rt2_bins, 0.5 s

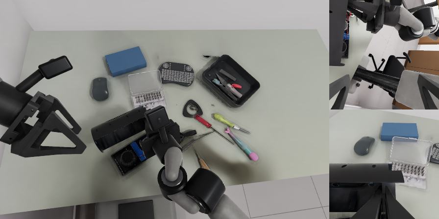R 438 -83 136, 80 36 -48, 40 -92 -3, 4. L 373 51 276, -37 -70 -61, -55 -36 75, 88. Camera 294 -71 607, 34 -13 -93, -10 -99 10

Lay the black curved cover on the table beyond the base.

0 134 144 106 96 193 110 255 128 128 128 128 128 128 4
